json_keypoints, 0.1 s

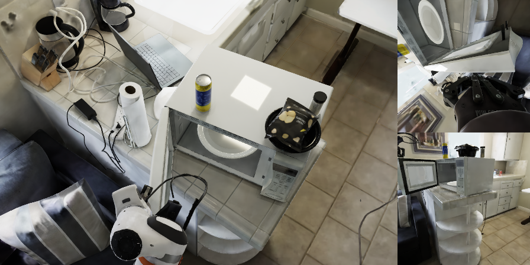R 441 302 286, 59 20 -78, -80 24 -54, 0. Camera 79 33 1322, 52 13 -84, 24 -97 0
{"arm": {"points": [369.9, 277.4, 379.3, 448.9, 299.4, 291.1, 432.8, 304.3, 280.2]}}

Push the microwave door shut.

{"arm": {"points": [373.2, 236.0, 378.3, 453.4, 253.8, 290.3, 437.4, 257.8, 278.8]}}
